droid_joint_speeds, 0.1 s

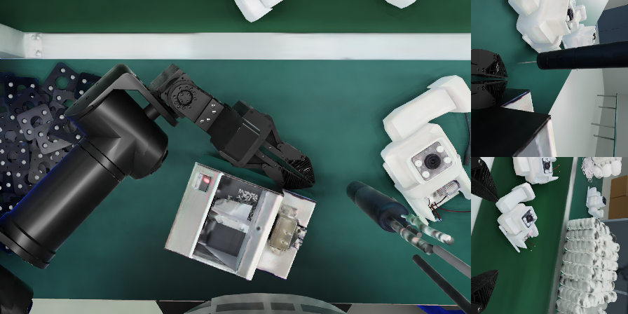R joints 19 -7 -28 -153 19 71 60, 374 -339 230, 78 21 -59, 26 -97 -1, 92. L joints -13 24 -47 -84 -1 -13 -78, 175 -72 46, -54 -74 -39, -81 59 -1, 0. Camera 276 19 809, -9 3 -100, 0 -100 -3

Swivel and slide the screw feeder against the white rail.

[0.00, 0.00, 0.00, 0.00, 0.00, 0.00, 0.00, 0.00, -0.03, -0.02, -0.08, 0.00, 0.02, -0.06, -0.14, 1.00]
